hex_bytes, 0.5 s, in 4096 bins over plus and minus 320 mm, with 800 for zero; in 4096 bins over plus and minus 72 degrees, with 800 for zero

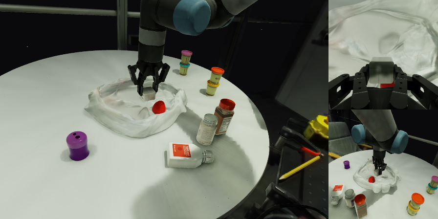R -18 315 563, 0 100 -2, 90 1 44, 40. Camera 383, 7 57 82, 99 -12 0

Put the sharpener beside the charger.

7AF6C66F6800800800FFF
